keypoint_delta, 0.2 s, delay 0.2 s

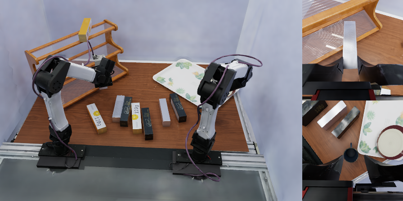R 300 863 964, -58 70 41, 54 -4 84, 75. L -255 898 1126, -23 52 82, 96 -1 28, 39. Camera 1005, 1 67 74, 100 -1 0

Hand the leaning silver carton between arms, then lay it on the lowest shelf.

R502511496496497490501505497 L519489519378492458461490466
